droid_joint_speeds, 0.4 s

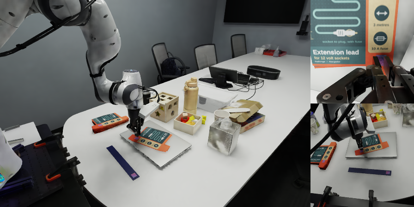R joints -14 47 12 -118 -34 163 -84, 558 21 61, 3 -1 -100, -94 -33 -3, 14. Camera 123 -661 629, 57 69 -44, 77 -64 -2

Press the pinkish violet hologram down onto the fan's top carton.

[0.03, 0.04, -0.03, 0.02, -0.02, 0.03, 0.02, 0.96]
